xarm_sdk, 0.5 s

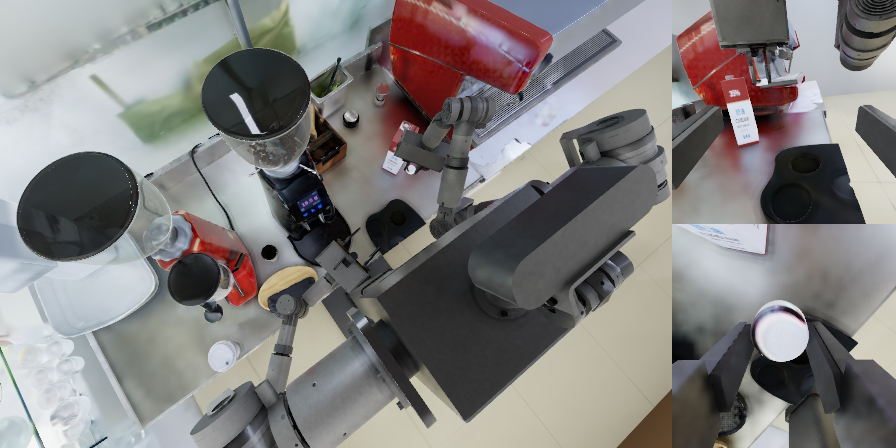R 303 -274 192, 2 1 -100, -84 -55 -2, 29. L 196 -12 174, 16 -98 13, -97 -18 -14, 79. Camera 113 182 1038, 20 -16 -97, -58 -82 1
right.set_servo_cartesian([303.5, -273.7, 191.9, -178.7, 0.2, -56.8])
right.set_gripper_position(305)
left.set_servo_cartesian([195.8, -11.8, 174.3, -47.0, -78.9, 147.0])
left.set_gripper_position(842)

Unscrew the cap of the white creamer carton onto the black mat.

right.set_servo_cartesian([262.2, -260.9, 138.2, -179.3, 0.0, -70.3])
right.set_gripper_position(189)
left.set_servo_cartesian([169.9, 145.1, 156.1, -73.7, -82.5, 177.5])
left.set_gripper_position(847)
